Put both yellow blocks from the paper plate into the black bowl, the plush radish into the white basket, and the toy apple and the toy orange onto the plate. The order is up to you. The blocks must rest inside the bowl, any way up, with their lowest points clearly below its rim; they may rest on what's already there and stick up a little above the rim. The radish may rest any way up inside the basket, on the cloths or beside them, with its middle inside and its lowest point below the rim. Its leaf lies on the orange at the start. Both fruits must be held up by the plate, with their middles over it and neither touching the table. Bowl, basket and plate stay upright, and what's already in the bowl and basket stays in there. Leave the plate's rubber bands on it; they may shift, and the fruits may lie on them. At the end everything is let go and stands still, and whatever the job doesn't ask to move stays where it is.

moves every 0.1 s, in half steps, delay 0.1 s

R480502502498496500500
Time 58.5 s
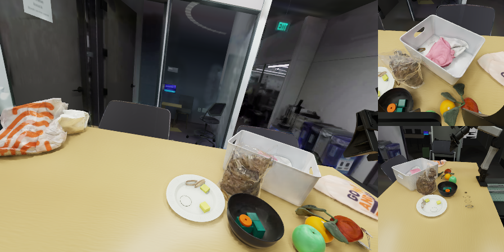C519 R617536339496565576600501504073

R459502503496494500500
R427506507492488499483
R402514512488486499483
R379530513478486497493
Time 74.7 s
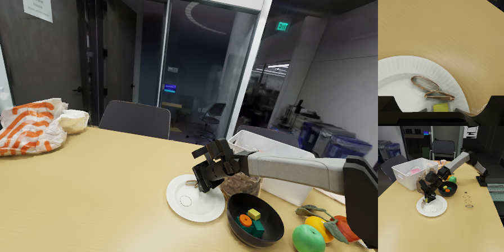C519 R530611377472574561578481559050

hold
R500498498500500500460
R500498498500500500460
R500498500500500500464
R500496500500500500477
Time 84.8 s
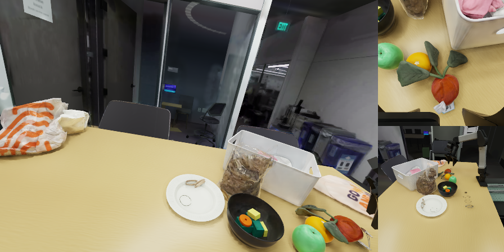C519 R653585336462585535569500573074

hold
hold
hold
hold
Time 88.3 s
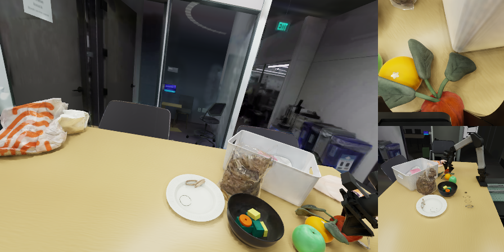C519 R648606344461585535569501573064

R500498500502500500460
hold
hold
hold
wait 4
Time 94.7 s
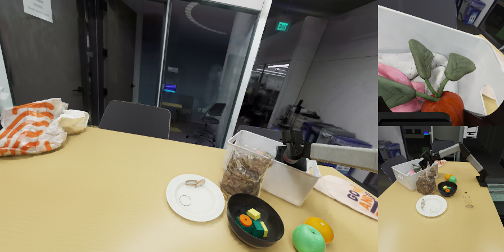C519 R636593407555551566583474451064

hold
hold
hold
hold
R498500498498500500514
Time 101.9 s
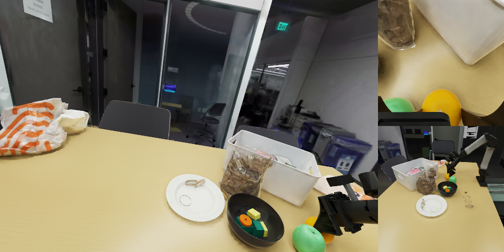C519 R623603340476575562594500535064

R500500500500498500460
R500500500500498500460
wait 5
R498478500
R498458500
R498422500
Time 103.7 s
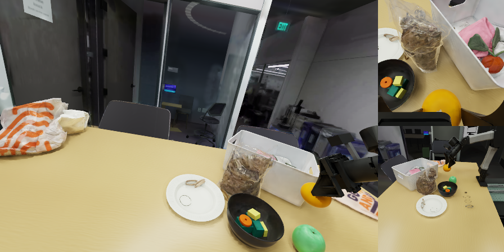C519 R602572342466573560587499550064

R354482494502492504490
R355482513505494505490
R354482526509494505490
R349478536513492508490
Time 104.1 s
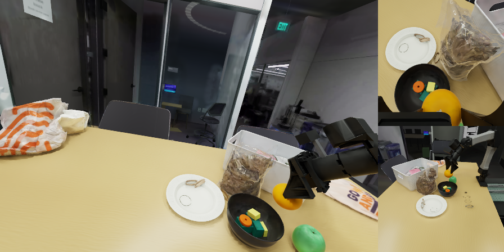C519 R575573339458574552579501562064

R346472542515492510490
R343468549515494512490
R342468553515494512490
R342470555513496512490
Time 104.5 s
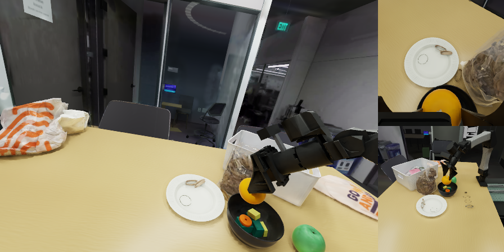C519 R549573343451572549571500570064

R342472555511496511490
R350492554509500509490
R363514548507504507490
R403558535500508500490
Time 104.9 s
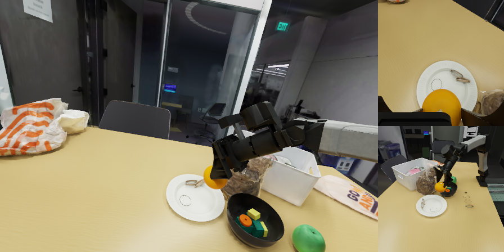C519 R523573351445567549566500575064

R434588530497510496490
R467596526493510493490
R479586526495510495490
R483558526498510498490
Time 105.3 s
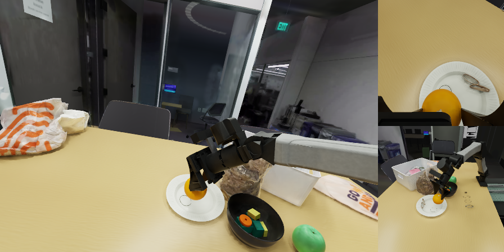C519 R515592352450575544566500575064

R481536526502510502490
R481516526503508504490
R483508526503508504490
R485502522503508504490
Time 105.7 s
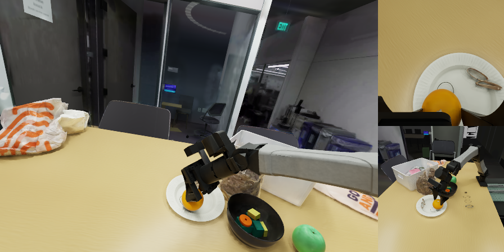C519 R515600353452577542566500575064

R487500521503508504490
R490496517503508504490
R490492517503508504490
R490490515503508504490
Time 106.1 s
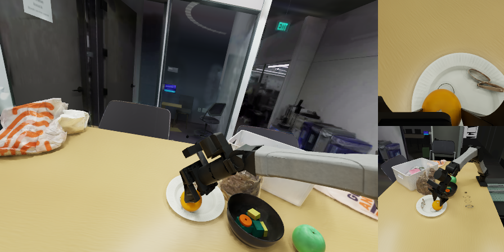C519 R514602353453577542566500575064

R492490515503508504490
R492490513503506504490
R494492513503508504490
R493492511504506502490
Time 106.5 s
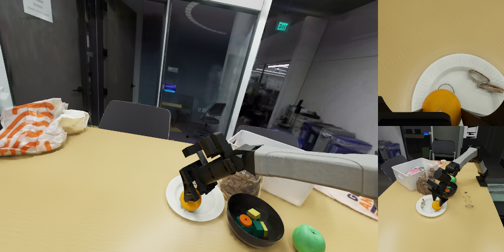C519 R514601354452577543567500574064

R495494509504504502490
R497496508
hold
hold
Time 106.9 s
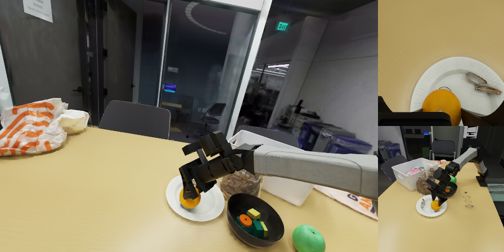C519 R513600356452575545569500573064

hold
hold
R500500498500500500514
R500498498500500500511
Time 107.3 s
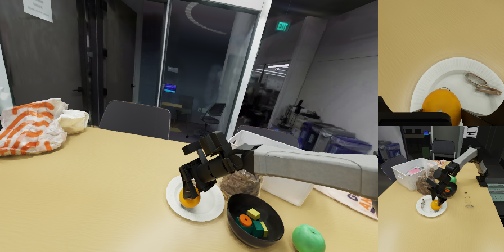C519 R513600356452575545569500572064

R502496498500500500511
R502496498
R502472498500500502500
R502450498504500502500
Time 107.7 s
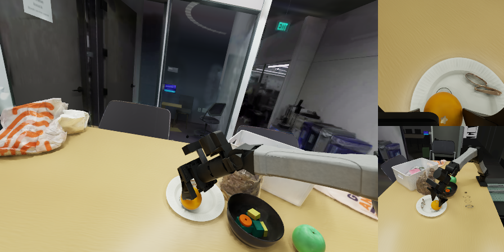C519 R513600356452575546569500572075

R502406498507500507500
R505372495509500509500
R532358482505500507500
R556350469503502504500
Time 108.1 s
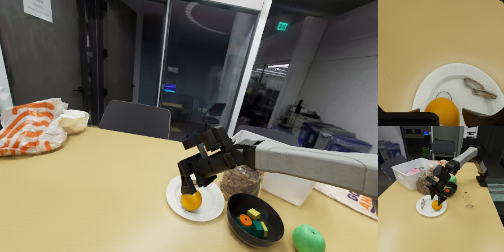C519 R512593357450573548569500572075

R599378448498502498500
R637420434491506491500
R673472422487508488500
R683502420487510488500
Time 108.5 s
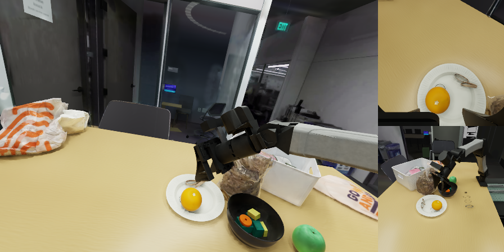C519 R527577350452572550572500569075

R679512417491512493500
R664496425500512500500
R651482432507512507500
R647478435511514507500
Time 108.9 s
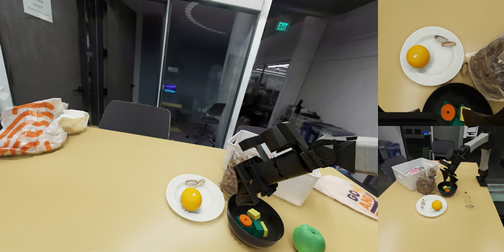C519 R558583336463579549580500561075

R647484435511516507500
R647494433507516505500
R643504433505518505500
R635510432504518502500
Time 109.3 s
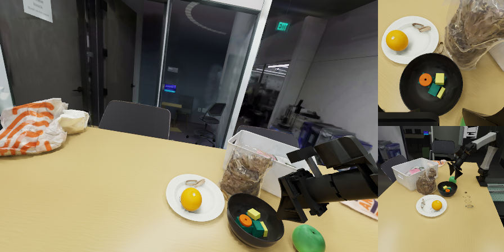C519 R583582328470575558588499547075

R615514433500514502500
R599516433496510500500
R574520439492504499500
R556526440490500499500
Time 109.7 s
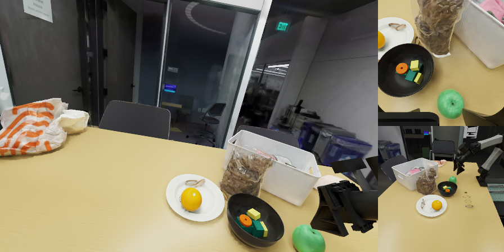C519 R602581323478572566594499534075

R528526449488494499500
R509524457488490499500
R498520464490488499500
R498518466490490501500
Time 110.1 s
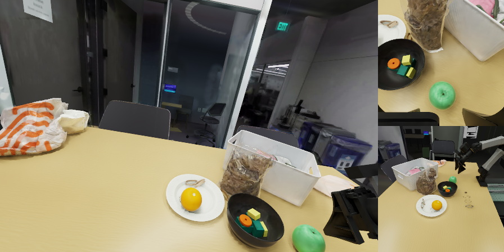C519 R605582320479572566595498532075

R498518466490492501500
R498518466490492501500
R500516470492494499500
R500510480494496499500
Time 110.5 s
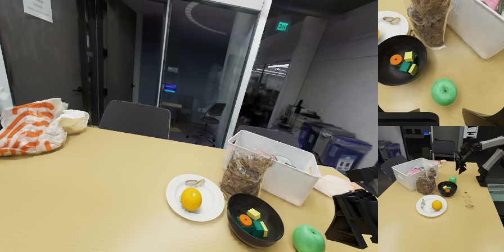C519 R605583317477574563594500535075

R501504492
hold
hold
hold
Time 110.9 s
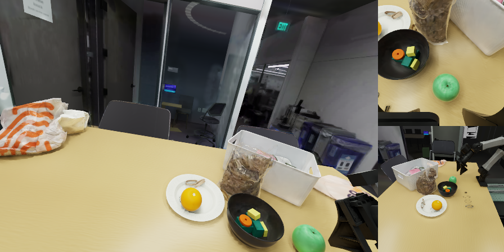C519 R605584316476576561593500536075

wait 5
R497508522
R497516540
R494530566
R489534587508502501500
R488536581512500501500
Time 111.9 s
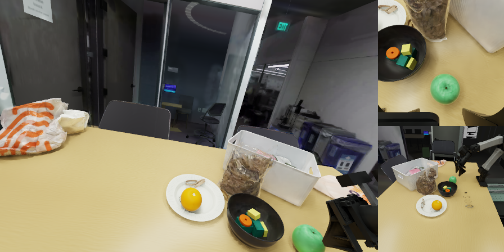C519 R605591320478579557594501535075

R490538567516500502500
R492530547516500502500
R494530532514500502500
R497520526512500501500
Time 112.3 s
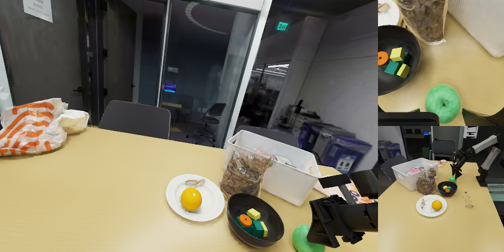C519 R604598326477578558594501535075

R497514522512500501500
R498506520510500501500
R498504518508500501500
R498502516
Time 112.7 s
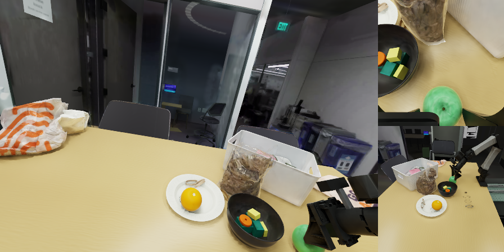C519 R604599327477576561594500535075

R498502514
R499502510
R499504510
R499504508
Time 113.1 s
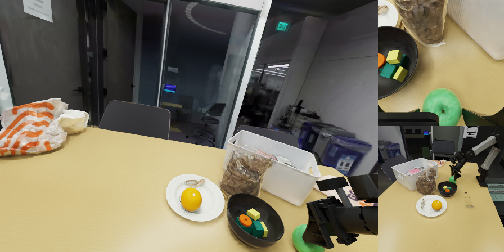C519 R604599328477575562594500535075

R500502504
hold
hold
hold
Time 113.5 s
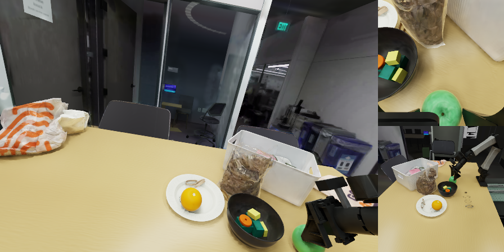C519 R604599329477575562594500535075

hold
R500500500500500500460
R500500498500500500460
R500500498500500500460
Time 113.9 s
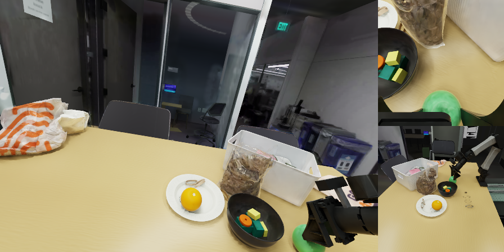C519 R604600329477575562594500535063

R500500500500500500460
R500498500500500500460
R500498500500500500460
hold
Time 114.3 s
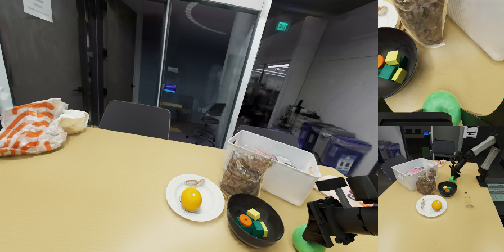C519 R604600329477575562594500535063

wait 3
R500480500
R500460500
R500424500
R500390502
R491356505504498500490
R486346500502496500490
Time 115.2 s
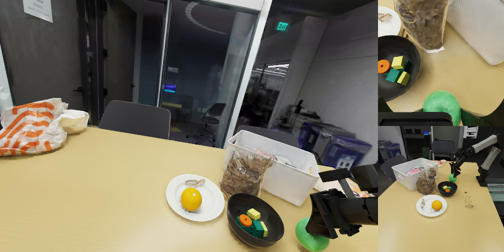C519 R603586331476573564594500535063

R454368498498492500490
R426396497496488500490
R387448504494484501490
R371488518490488501490
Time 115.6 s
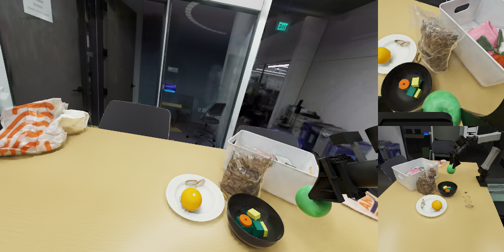C519 R591564335468568566590498545063

R365508534494490501490
R363502550500492502490
R361484570509492507490
R356466589517492512490
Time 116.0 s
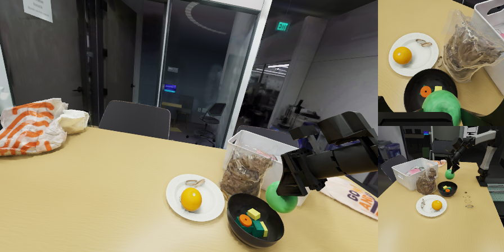C519 R569569338462573557583500555063

R356458605518492514490
R360458610518492514490
R370466605515496512490
R379476596511498509490
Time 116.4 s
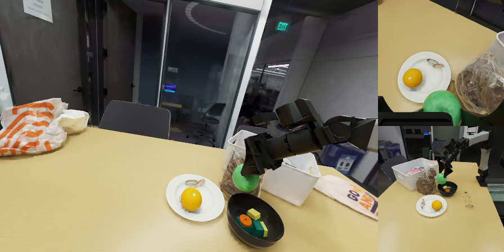C519 R548566355455567559579500561062

R402512575505500505490
R425548555
R458594531491504495490
R471616525489506493490
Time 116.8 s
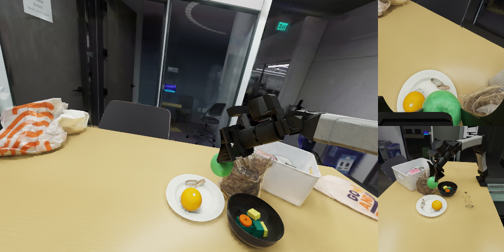C519 R535571365453566558577499563062

R477610521489506493490
R480600518491506495490
R482584512491506495490
R485574510493506495490
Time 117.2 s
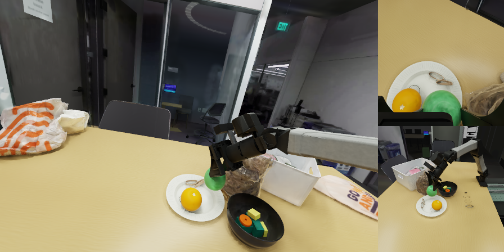C519 R534587367456572554577500563062

R485558508495506495490
R485544508496506498490
R485530508498506500490
R483520510
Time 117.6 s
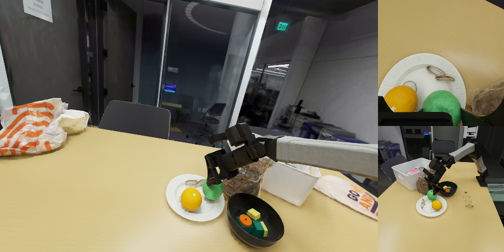C519 R534595367459576551578500563062

R483510510502506502490
R483506510502506502490
R483502510502506502490
R483502510504506502490
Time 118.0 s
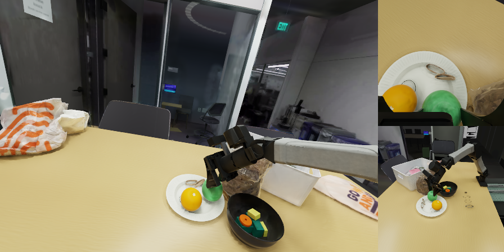C519 R534597367460576550578500563062

R485500510504506502490
R485502508502506502490
R485500508
R489500505
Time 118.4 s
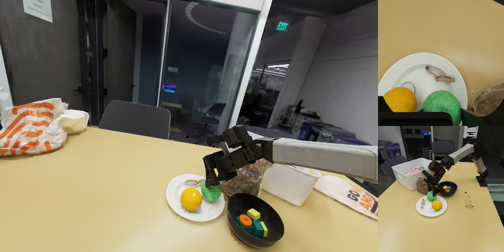C519 R533597368460576551579500562062

R496500502
hold
hold
hold
